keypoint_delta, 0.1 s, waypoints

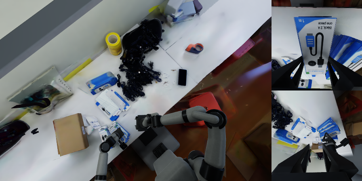R 7 1037 -65, -47 88 -1, 2 0 -100, 39. L -142 1187 -168, -1 100 0, -76 0 -66, 61. Camera 1295, 0 99 15, 100 0 0

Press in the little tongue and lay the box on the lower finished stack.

R501500500497500504498500495 L499480500496501494508499506
